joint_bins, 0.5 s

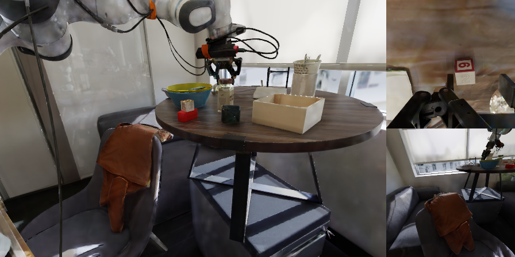R joints 5 45 -44 -62 46 113 -48, 785 -256 75, 39 6 -92, -19 98 -2, 57. Camera 73 -610 186, 75 56 -36, 58 -81 -5

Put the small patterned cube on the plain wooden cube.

124 135 131 134 130 132 125 162
